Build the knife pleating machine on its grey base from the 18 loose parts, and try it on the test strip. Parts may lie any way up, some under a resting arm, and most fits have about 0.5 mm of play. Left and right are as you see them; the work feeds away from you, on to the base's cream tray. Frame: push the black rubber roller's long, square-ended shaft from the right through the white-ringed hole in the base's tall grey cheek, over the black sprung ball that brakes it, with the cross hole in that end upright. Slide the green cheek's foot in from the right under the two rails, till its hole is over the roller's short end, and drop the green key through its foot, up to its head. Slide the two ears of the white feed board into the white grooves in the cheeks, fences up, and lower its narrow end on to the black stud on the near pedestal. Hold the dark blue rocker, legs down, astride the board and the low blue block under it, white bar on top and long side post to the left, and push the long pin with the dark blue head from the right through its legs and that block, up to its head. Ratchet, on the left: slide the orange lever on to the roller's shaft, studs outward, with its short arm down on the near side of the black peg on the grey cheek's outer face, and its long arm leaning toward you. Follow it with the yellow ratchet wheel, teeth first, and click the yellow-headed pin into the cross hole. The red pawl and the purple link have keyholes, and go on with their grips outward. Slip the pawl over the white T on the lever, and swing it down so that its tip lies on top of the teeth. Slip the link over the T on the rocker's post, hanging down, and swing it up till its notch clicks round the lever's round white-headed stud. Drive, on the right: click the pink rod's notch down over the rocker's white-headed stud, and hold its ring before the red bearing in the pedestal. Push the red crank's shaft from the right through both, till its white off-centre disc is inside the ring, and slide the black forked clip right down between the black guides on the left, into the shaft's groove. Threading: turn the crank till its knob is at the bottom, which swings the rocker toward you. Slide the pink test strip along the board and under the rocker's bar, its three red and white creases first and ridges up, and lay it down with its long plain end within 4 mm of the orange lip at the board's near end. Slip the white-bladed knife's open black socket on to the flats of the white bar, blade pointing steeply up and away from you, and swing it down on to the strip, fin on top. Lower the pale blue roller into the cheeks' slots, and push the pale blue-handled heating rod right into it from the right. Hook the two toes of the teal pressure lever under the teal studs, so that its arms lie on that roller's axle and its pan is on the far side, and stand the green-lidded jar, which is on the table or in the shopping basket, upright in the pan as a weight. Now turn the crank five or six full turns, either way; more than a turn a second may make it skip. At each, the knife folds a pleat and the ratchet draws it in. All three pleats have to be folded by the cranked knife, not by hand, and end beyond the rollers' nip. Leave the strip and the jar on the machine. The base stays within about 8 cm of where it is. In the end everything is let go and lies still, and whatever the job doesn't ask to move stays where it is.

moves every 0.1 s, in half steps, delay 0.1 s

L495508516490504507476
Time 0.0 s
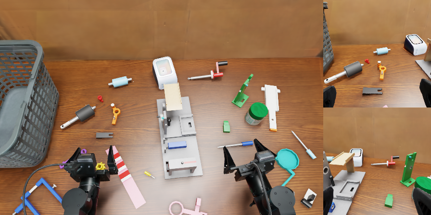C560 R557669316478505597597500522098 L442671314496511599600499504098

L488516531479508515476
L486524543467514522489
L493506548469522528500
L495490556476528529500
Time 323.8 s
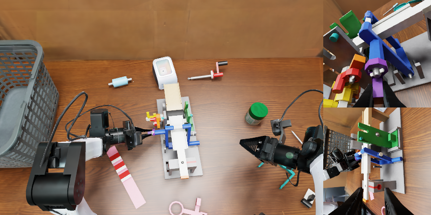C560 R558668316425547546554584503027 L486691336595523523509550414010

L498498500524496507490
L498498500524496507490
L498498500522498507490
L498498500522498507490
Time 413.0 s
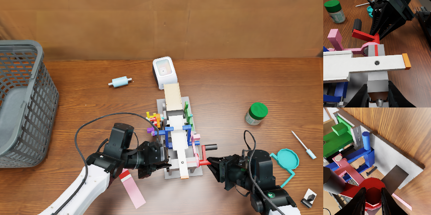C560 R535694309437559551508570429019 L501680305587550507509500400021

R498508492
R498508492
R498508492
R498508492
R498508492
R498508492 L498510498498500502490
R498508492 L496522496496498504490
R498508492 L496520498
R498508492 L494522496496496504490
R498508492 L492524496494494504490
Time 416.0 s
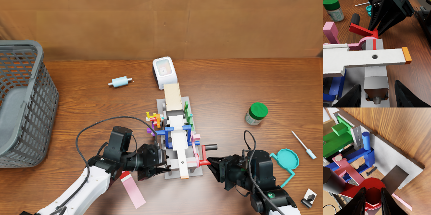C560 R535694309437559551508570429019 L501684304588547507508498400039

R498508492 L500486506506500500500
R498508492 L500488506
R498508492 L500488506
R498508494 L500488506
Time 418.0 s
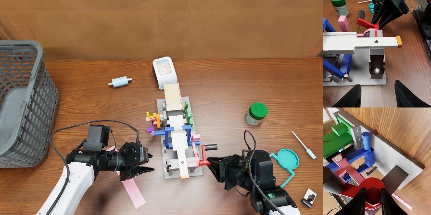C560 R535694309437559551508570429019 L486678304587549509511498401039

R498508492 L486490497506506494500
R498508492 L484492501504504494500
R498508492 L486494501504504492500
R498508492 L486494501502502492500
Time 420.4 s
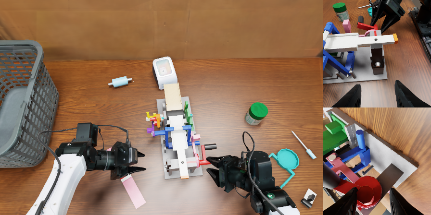C560 R535696307436560549509569428040 L481676304588546507508501400039

R503488512
R503490512
R503488512
R503490512
R503490512
R503490510
R504492508
R504492508
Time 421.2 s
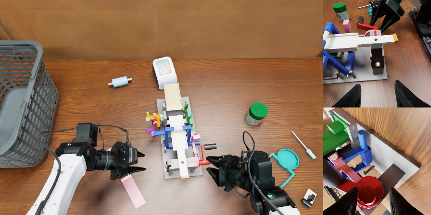C560 R535695307436559549509569429040 L481676304588546507508501400039

R502492508
R500492506
R502494504
R504500502
R504506502
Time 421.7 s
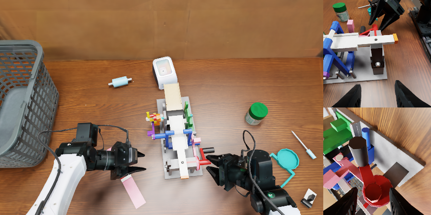C560 R534694308435558549509570429040 L481676304588546507508501400039

R504506502
R504504502
R504504502
R504504502
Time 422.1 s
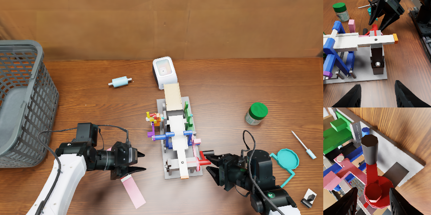C560 R534694308435558549509570429040 L481676304588546507508501400039

R504504502
R504504500
hold
hold
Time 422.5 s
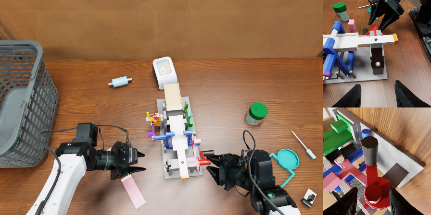C560 R535694308436558550509570429040 L481676304588546507508501400039

hold
hold
R510502499490500499500 L498506496492488502525
R520500503480500497500 L496512492484474507525
R522490507476498497500 L493518486476464509511
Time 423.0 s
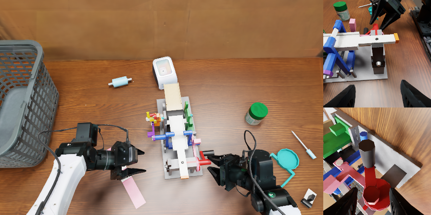C560 R537695308439563547507564424040 L481676305587547511512502401063

R519480511480492499500 L493526478464458510500
R511482513478490501500 L491534478458456510500
R505484518474490501500 L491538478457454512500
R499488522470490500500 L491538478459454512500
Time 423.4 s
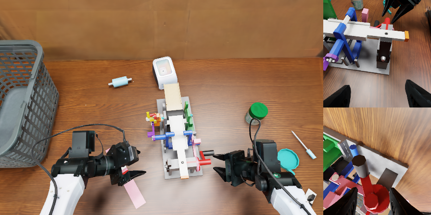C560 R541695309440573533507546412040 L479677303581554523533491406063

R497492526468490500500 L491538480461454512500
R498496528468492500500 L489540483461452512500
R500498528466494498500 L487542485463452512500
R501500528466496498500 L485542485463450512500
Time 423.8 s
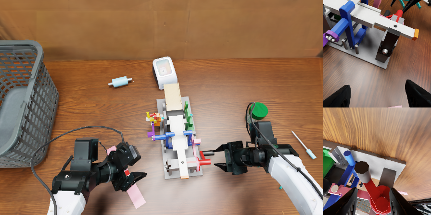C560 R541695313441579514510524403040 L478680301571563530553480418063

R503502528466498496500 L483542485463450514500
R499510526468498496500 L483542485465450514500
R495516522470498498500 L481544485465450514500
R487524511480498499500 L479544485465448514500
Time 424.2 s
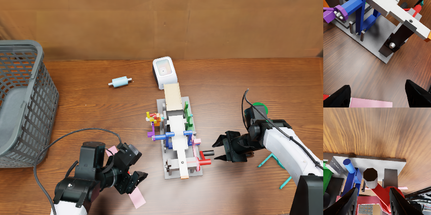C560 R542697318442582498510504401040 L477683300560572534571472435063

R478530501490498501500 L477544485465448516500
R470532494 L477544485467448516500
R467538488494498500500 L475538489469448516500
R477534473488500501500 L475536491471448516500
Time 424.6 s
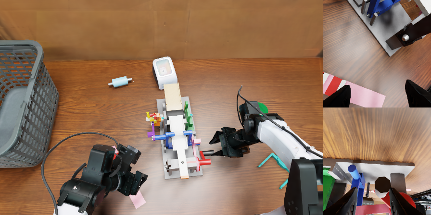C560 R539700321442582498510505401040 L475688297547582532585468457063

R485524473486500501500 L476532493473448517500
R491516476488500501500 L478526495475448517500
R491514478490498501500 L480520499477448517500
R491514478492498500500 L480516501479448515500
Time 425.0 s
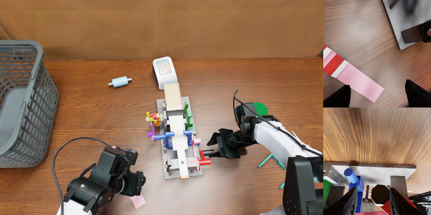C560 R539702320442582497509503400040 L473692294533591527594471483063

R491512478492496500500 L480516501481448515500
R493510482492498500500 L480516499481450517500
R495506488 L482514501481450517500
R497504490 L484512501481450515500
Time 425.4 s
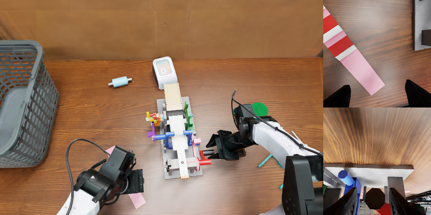C560 R538703319443582495510501401040 L471696292519596518597479509063

R498502494 L484514499481450515500
L484514499483454515500
L486514499485458515500
L488510501489466513500
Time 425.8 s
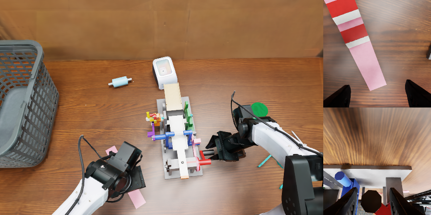C560 R538703318443582494510500401040 L469699292510599508594488533063

L488508499491468513500
L488510499489468513500
L488510499489470513500
L492506502495478510500
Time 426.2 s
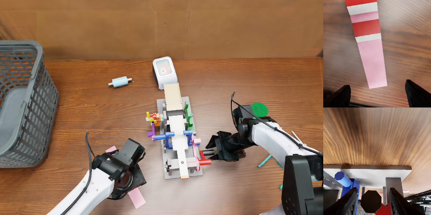C560 R538703318443582494510500401040 L468700290504600499588497548063

L492502504500488506500
L494500504504494506500
L494500504504498506500
L494500504504498506500
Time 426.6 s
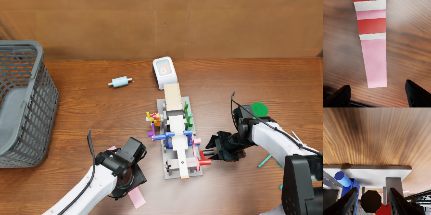C560 R537703318442582494510500401040 L468701290503600498585498552063

L494500504504498506500
L494500502
hold
hold
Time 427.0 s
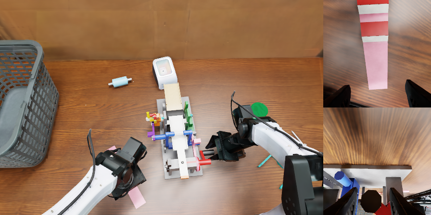C560 R537703318442581494510500401040 L467701291501600500585500553063

hold
hold
hold
R500498500500500500460 L502520500
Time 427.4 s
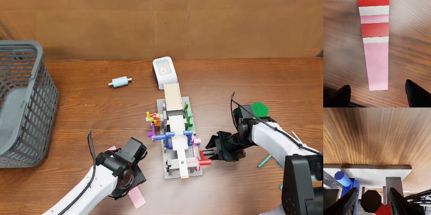C560 R537703318442581494510500401040 L467701291500600500585500553063

R500498500500500500460 L504540500500504498500
R500498500500500500482 L500542492
R500498500500500500482 L493550478490502505500
R500498500500500500482 L493548482492502504500
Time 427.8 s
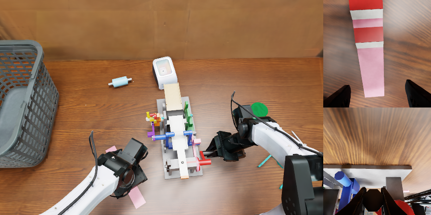C560 R537703318442581494510500401018 L468704293502600503585497553063

R500498500 L493544482492502504500
L491540480492502504500
L491538482492502504500
L489536483492502504500
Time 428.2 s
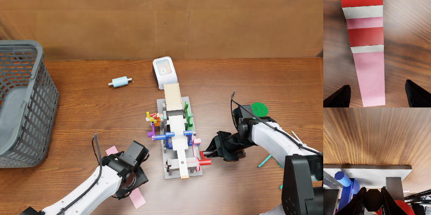C560 R537703318442581494510500401018 L468709293502600503585497552063

L489530483492502504500
L489528483494502502500
L491530484494500502500
L489532483492500504500
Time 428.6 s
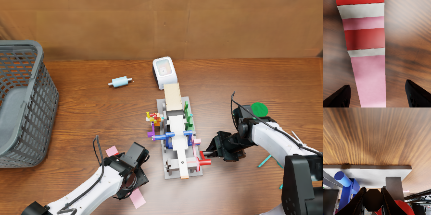C560 R537703318442581494510499401018 L468712293502600503585496552063

L489532483492500504500
L489526481492502504500
L489520481492502504500
L489516483492502502500
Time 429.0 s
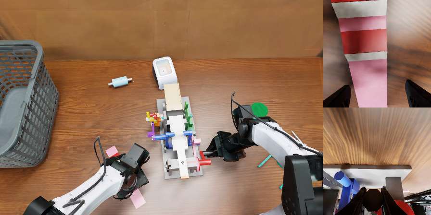C560 R537703318442581494510499401019 L468714292502600503585497552063

L491516484494502502500
L491514484494500502500
L489514483492500502500
L491512486494500502500
L496508492
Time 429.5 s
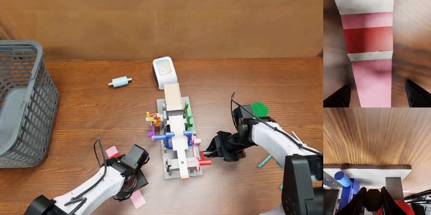C560 R537703318442581494510499401019 L468715291501600501585498552063

L495506490
L495506490
L495506490
L496506492
L496506492
L495506490496502502460
L495506490496502502460
L500506494498500500460
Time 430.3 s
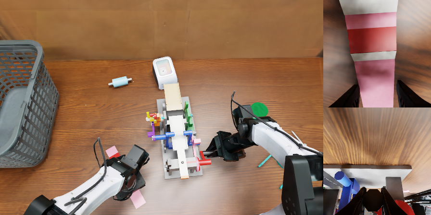C560 R537703318442581494510499401019 L467715291500600501585500552038

L500506494496500498462
L500506494496500498462
L500506494496502498462
L502506494
L502506492
L502506492
L502506494
L502506494
L502506494
L502506494
L502506494
R500506496 L502486492
R501512490 L501464490
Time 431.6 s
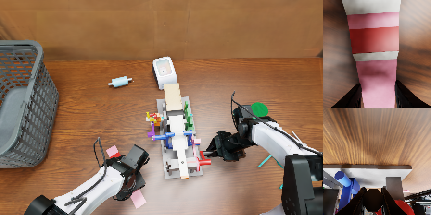C560 R537703318442581494510499401019 L467715291499600501585500552038

R503518482 L506446496
R504524472 L517430517508502492490
R504524468 L538420536513504487490
R504520468 L552418539513508487490
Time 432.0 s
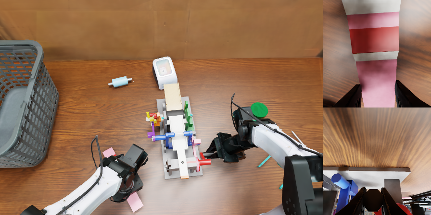C560 R538705316442581494510500401019 L466707289497600497585504552039

R504518470 L558422541513508485490
R504514470 L558420535513508485490
R504512470 L558416529511508485490
R504510472 L558416527511506485490
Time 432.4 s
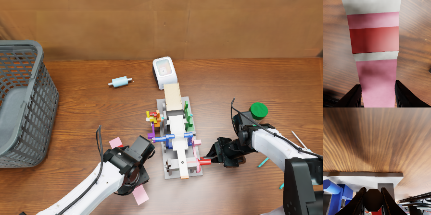C560 R538707313443582493510499401019 L473696294500600502589499546039

R505506474 L557414523513506483490
R503504476 L557412515511506483490
R503502480 L555414511509506485490
R503500486 L554412507509506483490
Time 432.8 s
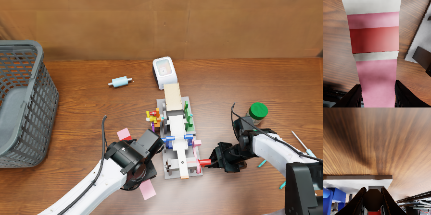C560 R538708308443582492511497401019 L480684296505600507591493541039

R502500494 L554412501509508483490
L552416497507508484490
L556416491505510486490
L557418483503510488490
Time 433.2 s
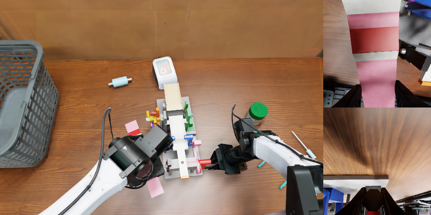C560 R538708308443582492511497401019 L487672296510599511593487535039

L557422481501510488490
L563434473497512490490
L570446466494516494490
L570456462492516496490
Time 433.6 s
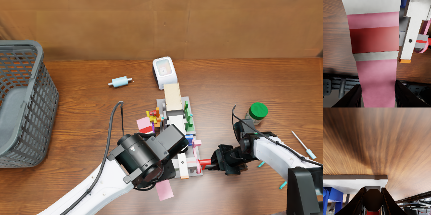C560 R539708307443582493511498401019 L496662291512599509596486525039

L572480458490514501490
L572500454488514505490
L568512454486514509490
L558518457486510509490
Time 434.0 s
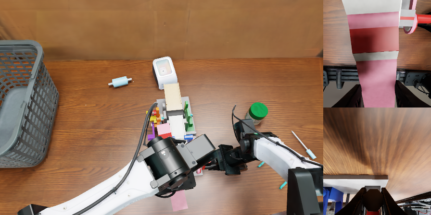C560 R538708307443582493511499401019 L507663284506600503599494515039

L548514463490508505490
L540510466492506502490
L535504472492504502490
L531502476494502500490
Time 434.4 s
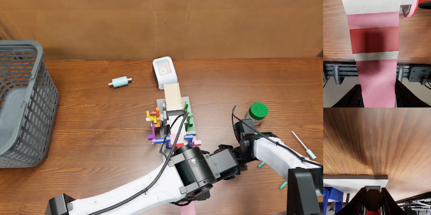C560 R538708307443582493511499401019 L512667279500600499600500509039

L523498483
L517498487
L516502493496498494490
L512508493
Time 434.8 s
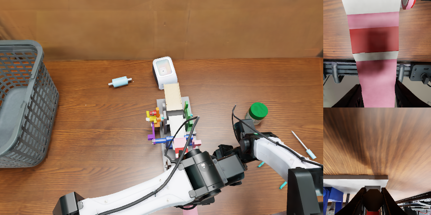C560 R538708307443582493511499401019 L514669278498600498600502508039

L510512493
L506518492
L504516492
L502512492
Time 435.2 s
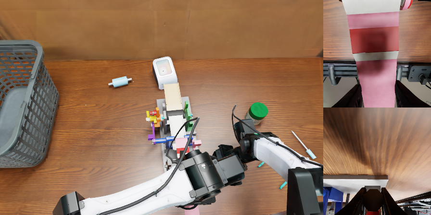C560 R538708307443582493511499401019 L515671278500600498600500508039

L502506492
L504504492
L504502492
L504502492
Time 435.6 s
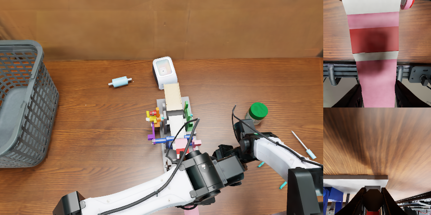C560 R538708307443582493511499401019 L515671278500600497600501508039

L504502494
L502502494
L502502496
hold
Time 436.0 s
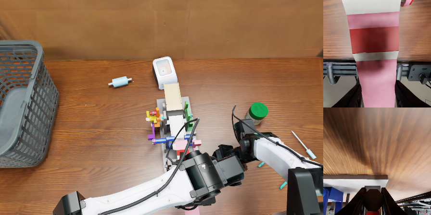C560 R538708307443582493511499401019 L515671277500600496600500509039

hold
hold
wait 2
R500500500500500500524
R500500500500500500524
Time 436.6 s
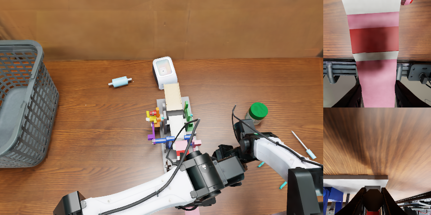C560 R538708307442581493511499401023 L515671277500600495600500509039

R500500500500500498519
R508506500502500494500
R510508501502500492500
R510508499500500492500
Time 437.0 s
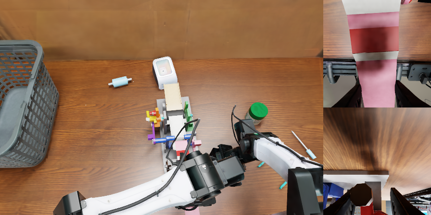C560 R537707307440579493510499401041 L515671277500600495600500509039

R510508499500500492500
R508506500500500492500
R506504500
R504502500
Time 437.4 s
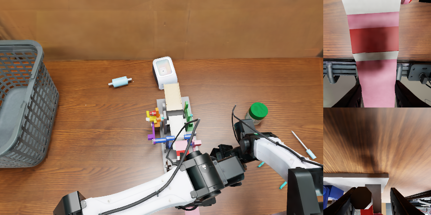C560 R538708307442581493511499401041 L515671277500600495600500509039

hold
hold
hold
hold
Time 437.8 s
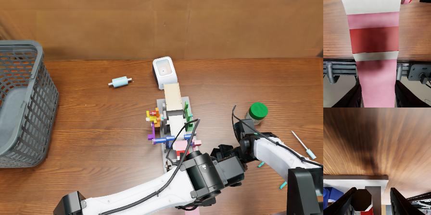C560 R539708307443582493511499401041 L515671277500600495600500509039

R520494503
R542488504
R561472513
R567456524510494501500
